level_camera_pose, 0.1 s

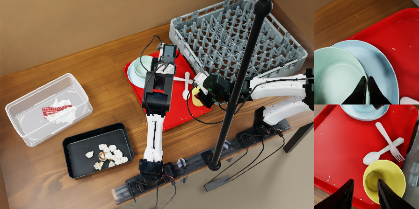R 173 1147 736, -48 72 51, 63 -12 77, 28. L 2 1207 937, -22 71 67, 96 27 4, 6. Camera 1282, 0 86 51, 100 0 0
R543787434452572551563488577028 L500802484478571567596527504006

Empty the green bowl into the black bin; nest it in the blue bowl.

L500802484478571567596527504000
